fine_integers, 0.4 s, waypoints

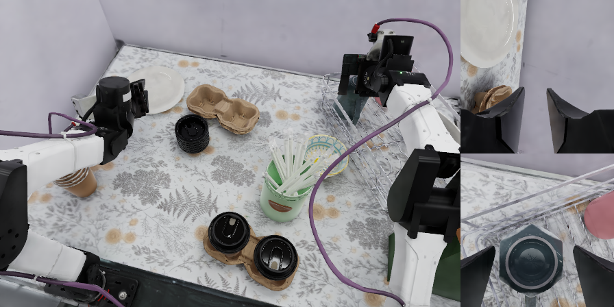R 641 -222 111, 77 14 -62, 18 -98 0, 92. L 452 331 163, 84 39 -38, 34 16 93, 28. Camera -31 -23 750, 51 13 -85, 24 -97 0
64102,-22185,11139,-27466,-2548,-13274,9150,45178,33066,16342,11854,18567,12503,2774

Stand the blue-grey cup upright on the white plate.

63997,-22080,11282,-27426,-2613,-13235,4006,45235,33083,16321,11874,18545,12401,2822
